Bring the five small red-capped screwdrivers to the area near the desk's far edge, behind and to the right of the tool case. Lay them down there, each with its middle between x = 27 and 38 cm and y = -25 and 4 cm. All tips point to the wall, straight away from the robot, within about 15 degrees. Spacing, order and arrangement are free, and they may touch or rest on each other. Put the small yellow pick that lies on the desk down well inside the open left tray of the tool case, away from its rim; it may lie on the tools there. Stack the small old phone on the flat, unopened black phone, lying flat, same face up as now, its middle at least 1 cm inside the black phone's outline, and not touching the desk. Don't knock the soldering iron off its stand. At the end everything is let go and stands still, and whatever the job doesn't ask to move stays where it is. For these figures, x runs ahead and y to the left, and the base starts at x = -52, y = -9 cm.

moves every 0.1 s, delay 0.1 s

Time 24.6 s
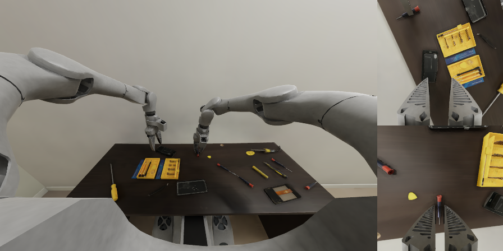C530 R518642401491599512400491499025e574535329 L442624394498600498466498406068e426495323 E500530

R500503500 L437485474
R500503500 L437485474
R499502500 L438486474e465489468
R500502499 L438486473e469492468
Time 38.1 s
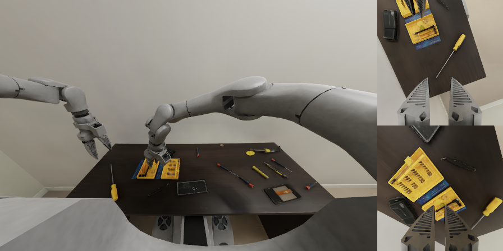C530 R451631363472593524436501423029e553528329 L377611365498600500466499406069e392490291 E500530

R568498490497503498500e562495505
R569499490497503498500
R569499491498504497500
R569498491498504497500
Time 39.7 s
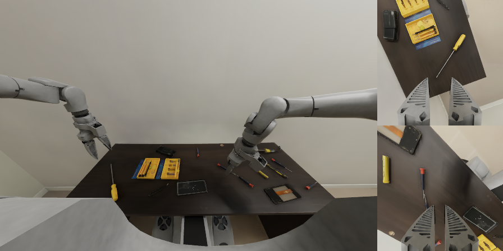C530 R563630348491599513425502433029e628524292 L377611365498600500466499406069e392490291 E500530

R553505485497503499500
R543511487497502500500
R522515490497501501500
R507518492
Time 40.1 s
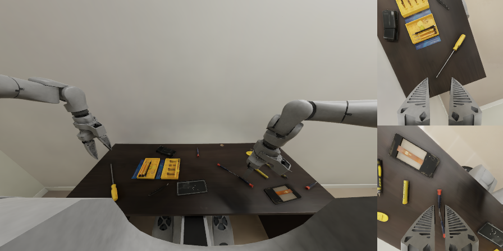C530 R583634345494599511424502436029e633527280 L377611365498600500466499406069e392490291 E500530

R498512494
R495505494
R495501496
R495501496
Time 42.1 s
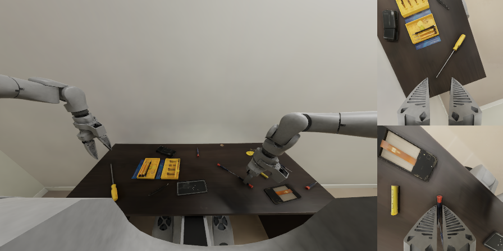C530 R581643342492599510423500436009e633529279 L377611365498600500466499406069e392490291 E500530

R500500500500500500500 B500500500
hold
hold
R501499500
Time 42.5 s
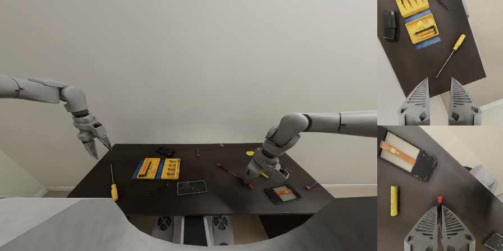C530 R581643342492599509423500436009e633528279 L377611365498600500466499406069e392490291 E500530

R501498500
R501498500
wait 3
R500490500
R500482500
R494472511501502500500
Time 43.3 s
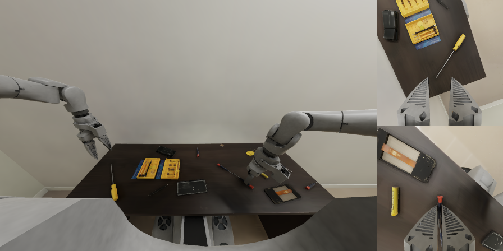C530 R581641341492599509423499436009e633527280 L377611365498600500466499406069e392490291 E500530

R488465519501505499500
R477477538502510498500
R466492552502513498500
R460499557502515497500e468481561
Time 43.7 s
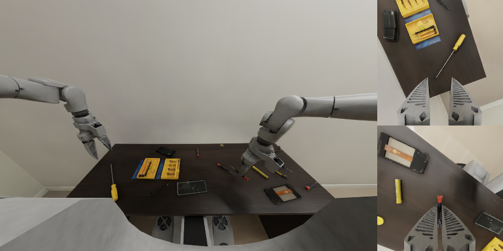C530 R572631349491599509416497445009e629522289 L377611365498600500466499406069e392490291 E500530

R458501555502515497500e462486558
R458500556502515497500
R457502554501515498500
R456502553501515498500
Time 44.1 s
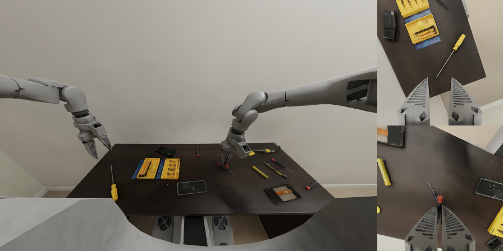C530 R554630370494599511406498466009e614518311 L377611365498600500466499406069e392490291 E500530

R456503552501515497500
R457503549501514497500
R457503547501514498500
R466514537501511498500
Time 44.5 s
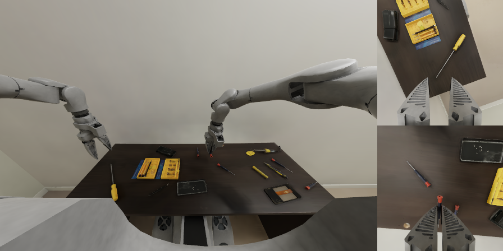C530 R533630393498599512400499491009e590522326 L377611365498600500466499406069e392490291 E500530

R474525526500508498500
R486528512499505499500
R494526502
R498520499
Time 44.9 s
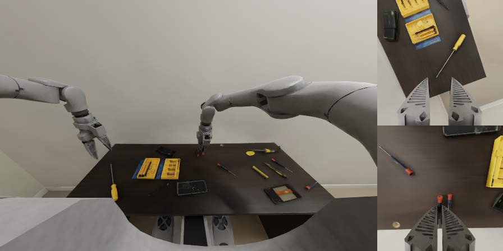C530 R526639401500599513400500499009e576530329 L377611365498600500466499406069e392490291 E500530

R500514499
R501508500500500499518
R501505500500500499518
R501503500500500499512
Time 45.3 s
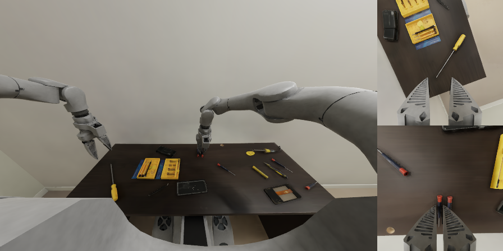C530 R526642400500599512400500499024e574532329 L377611365498600500466499406069e392490291 E500530

R502502501
R503502501
R503502500
R502502500
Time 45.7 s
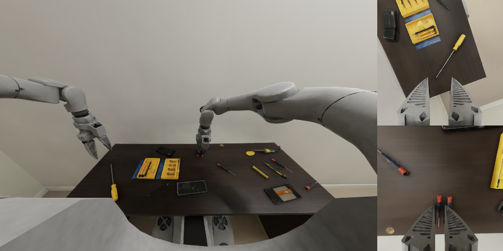C530 R526642400500599512400501499026e574533329 L377611365498600500466499406069e392490291 E500530

hold
hold
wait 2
R501491500
R501482500
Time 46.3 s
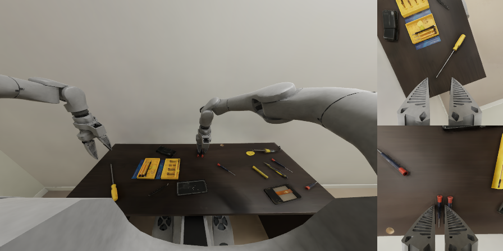C530 R526642400501599512400501498026e575531329 L377611365498600500466499406069e392490291 E500530

R501469498500504501500
R502460497501509501500
R509471494501520500500
R514485489501530500500
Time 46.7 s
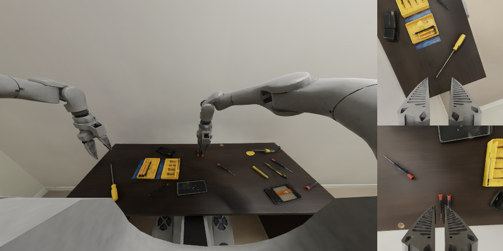C530 R528631398503599512401502513026e581526329 L377611365498600500466499406069e392490291 E500530

R517494485501535501500
R517496484501536501500
R518496483500536500500
R517496482500536500500e508487498
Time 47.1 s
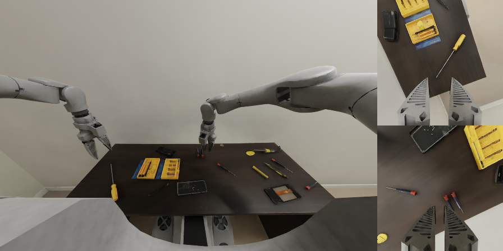C530 R536630391509599510420501559026e589522327 L377611365498600500466499406069e392490291 E500530

R517497482500536500500e505485499
R515495487502535500500
R514496486502535501500
R514497485501536501500
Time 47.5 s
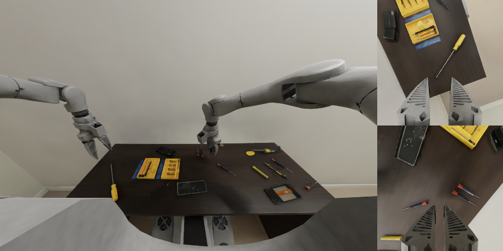C530 R543630384513599505454502589026e591520326 L377611365498600500466499406069e392490291 E500530

R516500483500536500500
R516501482501535500500e500506500
R517502481501535500500e502509499
R518500483500536500500
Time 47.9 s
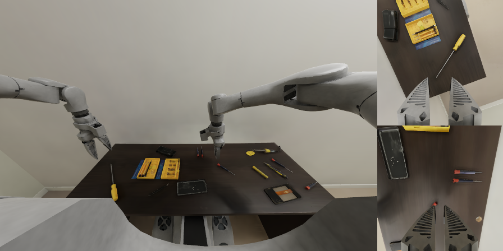C530 R550629376513599498510500599026e592522326 L377611365498600500466499406069e392490291 E500530

R519502482500535500500
R521504481499534499500
R518503489501530498500e499475502
R515504494502529498500e501485501
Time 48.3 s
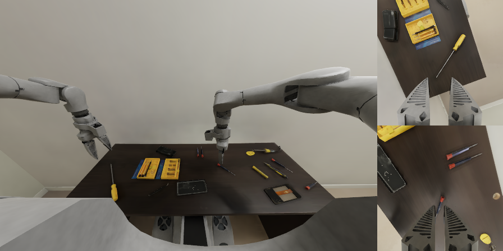C530 R555632368510599491546503589026e592523326 L377611365498600500466499406069e392490291 E500530

R511509498502521499500e501493500
R508515501502513499500
R503508505502504499500
R499503500
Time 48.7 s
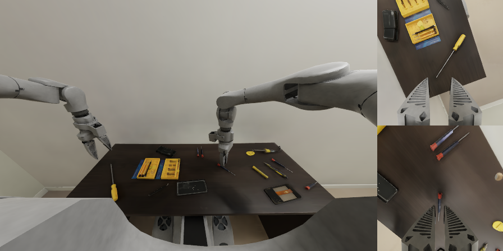C530 R558636367510599491562501578026e592521326 L377611365498600500466499406069e392490291 E500530

hold
hold
hold
R500504500500502500500
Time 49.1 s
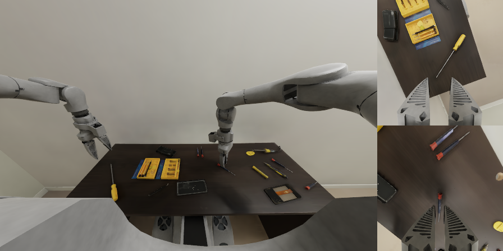C530 R558636367510599491562501578026e592522326 L377611365498600500466499406069e392490291 E500530

R501509499500504500500
R501512499
R500512500e499493501
R500510501e497488502
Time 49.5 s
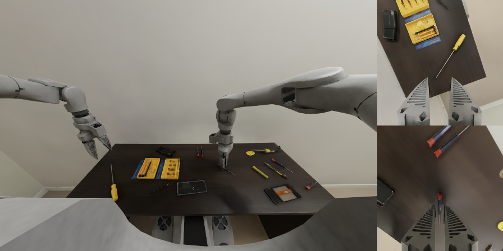C530 R560642366511599490565500576026e592523326 L377611365498600500466499406069e392490291 E500530

R493502505
R494500502500500502480
R497500498500501501480
R499500499500501501495
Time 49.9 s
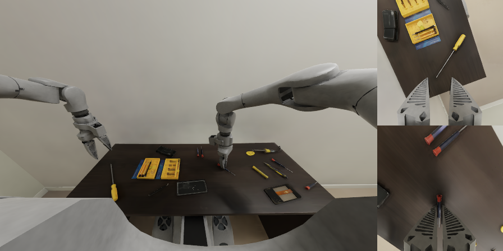C530 R559643367510599491565500576009e591521326 L377611365498600500466499406069e392490291 E500530

Re499495501
Re499495501
hold
R499493499
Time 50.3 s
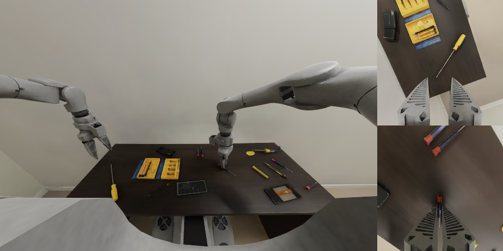C530 R559643367509599491566500575009e591519326 L377611365498600500466499406069e392490291 E500530

R499486499
R499476499
R499469500e497468500
R498473501e495467500
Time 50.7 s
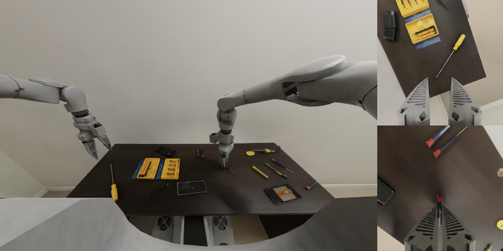C530 R560636366510599490566501575009e591515326 L377611365498600500466499406069e392490291 E500530

R494477505
R495488501
R497495497
R498498496
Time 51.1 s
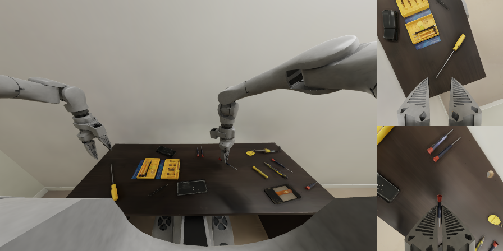C530 R559631368510599492565500576009e591508326 L377611365498600500466499406069e392490291 E500530

R498499496
R498499497
R498499497
R499499498
hold
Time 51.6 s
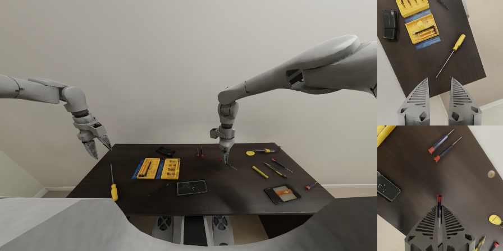C530 R559630367509599492565500576009e591508326 L377611365498600500466499406069e392490291 E500530

hold
hold
R499500501500495500500
R497500504500491500500
R494500510500484500500e488489503
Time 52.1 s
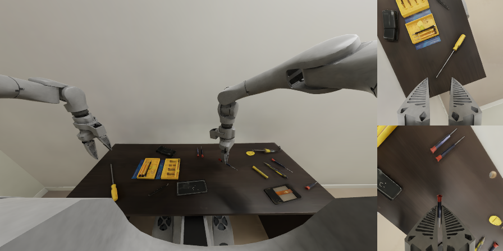C530 R559630367510599491562501578009e590507326 L377611365498600500466499406069e392490291 E500530

R491500513500479500500e485485503
R486498519501471500500
R485499521501466500500
R483499519500463501500
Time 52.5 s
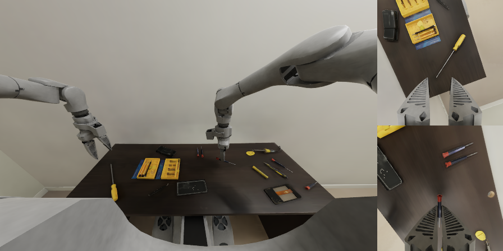C530 R555631374513599496526501597009e585502327 L377611365498600500466499406069e392490291 E500530

R483499519500462501500
R483499520500462501500
R483499520500463501500e501500500
R483499519500463501500e503503500
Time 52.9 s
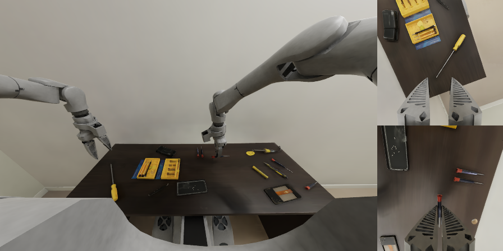C530 R550630383514599503472501596009e583499327 L377611365498600500466499406069e392490291 E500530

R484502517499463501500
R486502517499463500500
R485502518500463500500
R485502517499463500500
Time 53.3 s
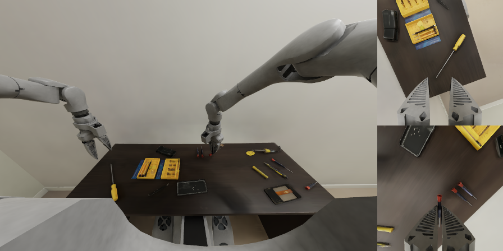C530 R543630390510599509426501567008e583501327 L377611365498600500466499406069e392490291 E500530

R485502518499463501500
R483503519500463502500e497521505
R484503518500464501500e493524506
R486513513499471502500
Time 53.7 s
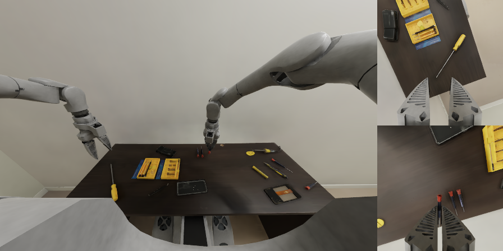C530 R538629398505599513402502520008e581507328 L377611365498600500466499406069e392490291 E500530

R487522509499477501500
R490528503499487501500
R491529499499495502500
R494522498
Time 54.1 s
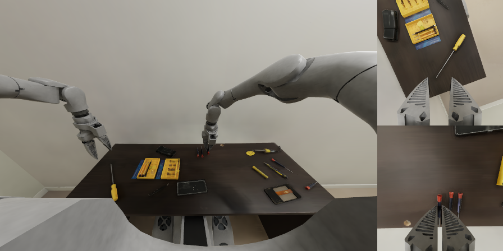C530 R536638401502599514400502500008e577515330 L377611365498600500466499406069e392490291 E500530

R496515498
R497509500499499501519
R497505501500499501519
R497503499500499501512
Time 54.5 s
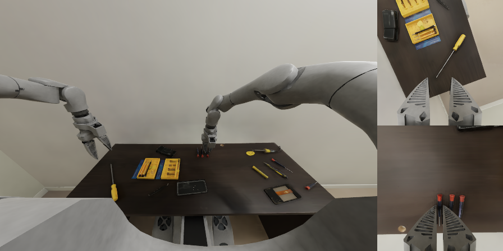C530 R536642401501599513400502499024e576519330 L377611365498600500466499406069e392490291 E500530

R497502499
R498500501
R498500501
hold
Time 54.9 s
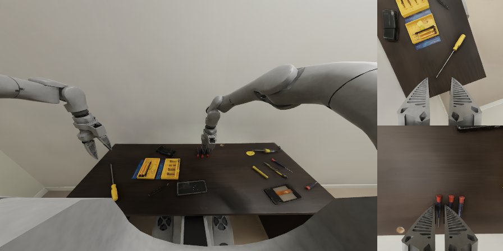C530 R535642401501599513400501499025e576519330 L377611365498600500466499406069e392490291 E500530

hold
hold
hold
R500491500
R500481500
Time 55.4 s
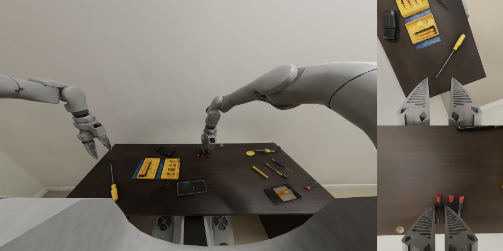C530 R535641401500599513400501498025e577517330 L377611365498600500466499406069e392490291 E500530

R507469498500505500500
R516461496499511499500
R535472496500521500500
R549486493500529500500
